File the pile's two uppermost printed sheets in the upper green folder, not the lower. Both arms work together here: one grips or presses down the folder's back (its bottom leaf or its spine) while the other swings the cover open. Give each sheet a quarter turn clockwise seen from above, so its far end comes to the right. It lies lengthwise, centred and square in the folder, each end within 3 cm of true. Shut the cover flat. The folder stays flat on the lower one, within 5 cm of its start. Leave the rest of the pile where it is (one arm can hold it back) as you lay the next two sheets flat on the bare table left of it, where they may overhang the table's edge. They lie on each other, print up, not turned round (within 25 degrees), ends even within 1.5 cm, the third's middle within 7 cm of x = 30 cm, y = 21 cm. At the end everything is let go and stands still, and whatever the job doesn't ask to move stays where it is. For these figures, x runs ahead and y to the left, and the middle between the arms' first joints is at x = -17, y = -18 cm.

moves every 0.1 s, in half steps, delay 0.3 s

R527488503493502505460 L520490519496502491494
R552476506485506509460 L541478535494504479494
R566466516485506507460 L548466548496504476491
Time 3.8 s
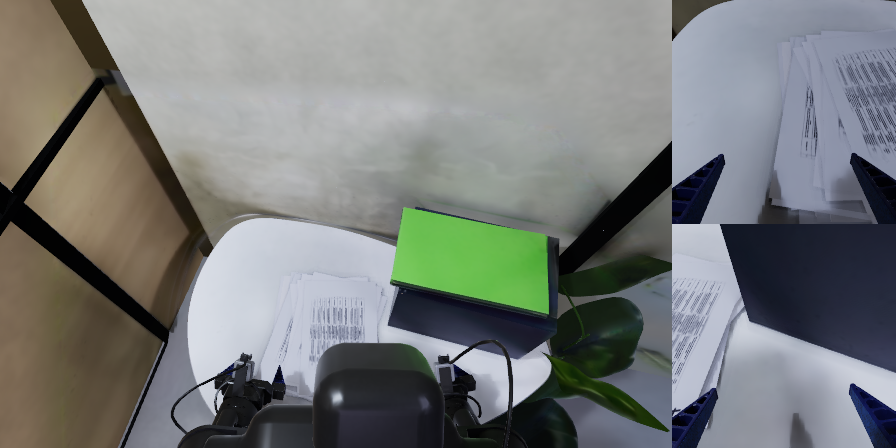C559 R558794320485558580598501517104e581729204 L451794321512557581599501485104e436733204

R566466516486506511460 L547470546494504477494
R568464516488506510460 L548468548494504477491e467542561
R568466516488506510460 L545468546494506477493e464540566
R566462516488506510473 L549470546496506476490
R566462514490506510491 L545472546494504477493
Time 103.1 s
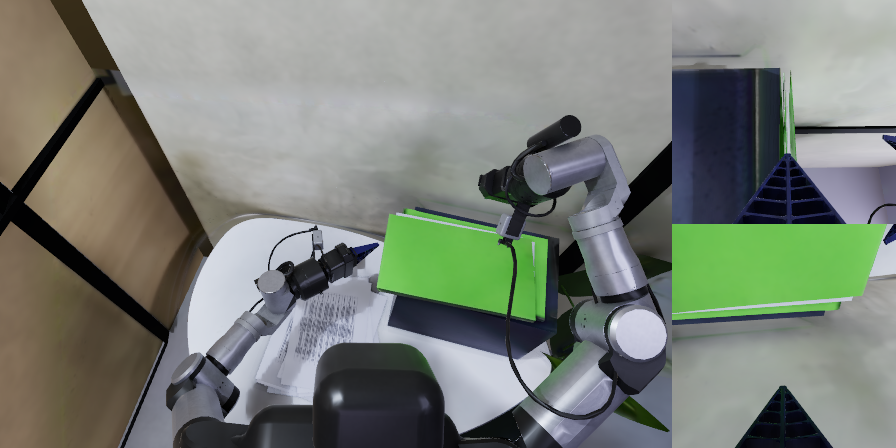C559 R585708389486594532403480516000e607666303 L527757388585500553500400500000e432744297

R562526482502502502500
R562526482502502502500
R560530483500502502500
R560532484501502504500
R561536486
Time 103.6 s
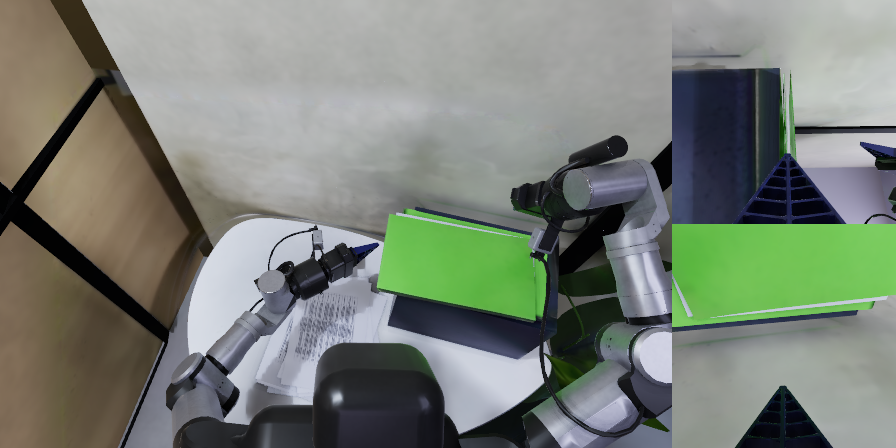C559 R601713385485593534404478517000e615669295 L527757388585500553500400500000e432744297

R561538486500504502500
R555544488501504504500 L502500502500500500528
R553550488 L505500503500500500528
R547558489500504502500 L507502505500500500506
R541560492501504504500 L507504505500500500490
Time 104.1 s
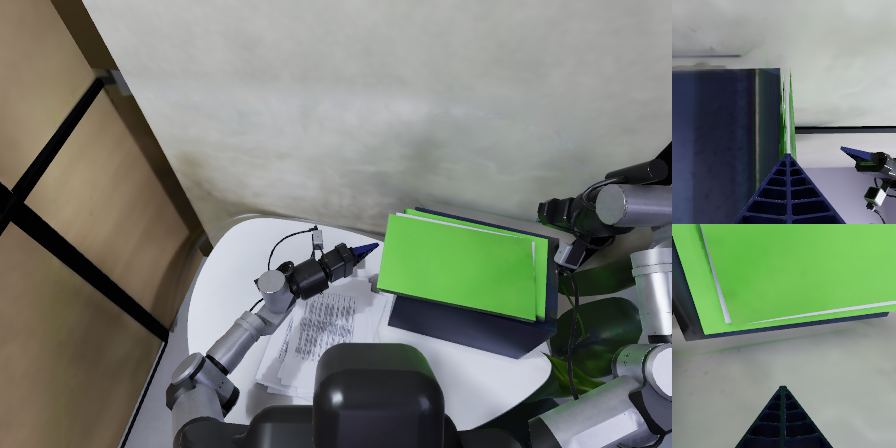C559 R615722382482592536405475517000e620672289 L527757388585500553500400500008e432743298

R533568494501502504500 L507502505500500500478
R528570497501504504500 L507500505500500500484
R524568496 L505500503
R518556497500502502500
R512546498
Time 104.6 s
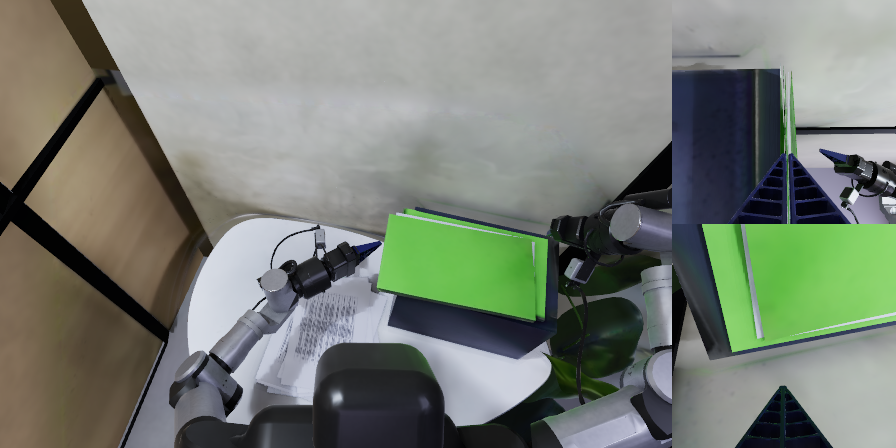C559 R624736381480590538406471519000e623676286 L529757389585500553500400500000e434743298

R507528497e504520499
R504524499500502502500e502520502
R502524502
R506526499
R504520499
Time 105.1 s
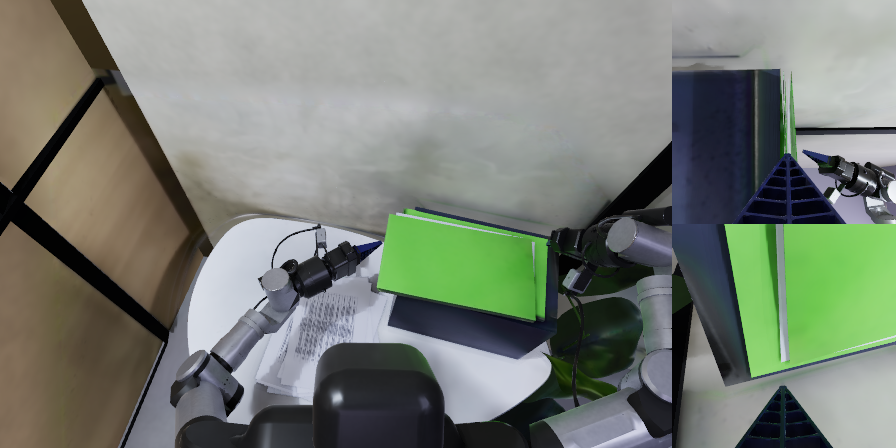C559 R628746381480590539407470520000e624680286 L529757389585500553500400500000e434743299

R504516499
R502514500
R502514500
R502516500
R502516498500502502500
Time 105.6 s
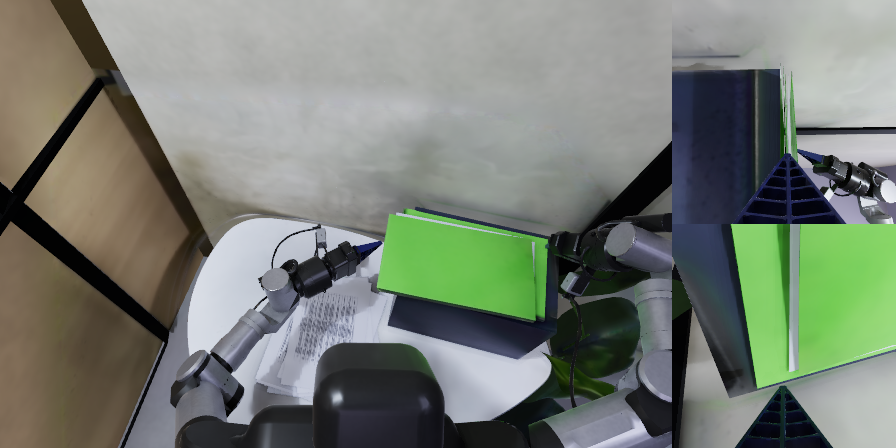C559 R629750381479590540407470520000e624682286 L529757389585500553500400500000e434743299

R502512498
R501508496
R500504498
hold
hold
